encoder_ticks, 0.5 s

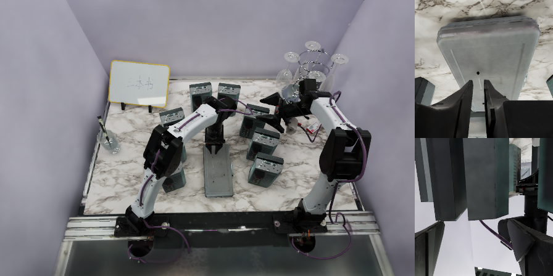R joints -4 106 85 -51 -49 114, 415 -178 188, 24 74 -63, -95 32 2, 86. L joints -41 127 112 -74 1 -39, 291 21 77, -1 -1 -100, -5 -100 1, 17. Camera -146 61 940, 50 -1 -87, -2 -100 1
2006,3259,3011,1470,1495,3340,86,1579,3498,3322,1201,2062,1607,17

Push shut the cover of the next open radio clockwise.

2006,3265,2963,1538,1495,3340,86,1579,3498,3322,1201,2062,1607,17
